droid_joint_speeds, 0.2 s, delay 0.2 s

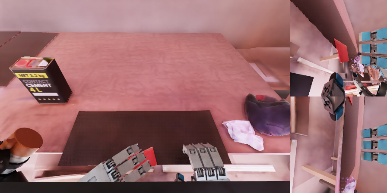R joints 94 -89 -11 67 -116 -107 -76, 286 -155 41, 64 4 -77, -69 49 -54, 70, tips -101 -54 142, -118 -138 144, -92 -157 141, -65 -174 139. L joints -124 -96 48 88 103 -86 76, 251 29 48, 50 -47 -72, 66 -33 68, 65, tips -102 57 140, -112 136 142, -85 152 141, -55 164 136. Torso joints 455. Base. Head 0 47. Camera 128 1 603, 68 -1 -73, -1 -100 1

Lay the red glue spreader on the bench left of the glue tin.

[0.04, 0.03, -0.04, -0.15, -0.01, -0.05, 0.15, 0.50, 0.000, 0.000, 0.000, 0.000, 0.000, 0.000, 0.000, 0.000, 0.000, 0.000, 0.000, 0.000, 0.10, -0.01, -0.01, -0.24, 0.16, -0.01, -0.08, 0.59, 0.000, 0.000, 0.000, 0.009, -0.014, -0.004, 0.008, -0.014, -0.004, 0.008, -0.015, -0.005, 0.000, 0.000, 0.000, 0.00, 0.00, 0.00]
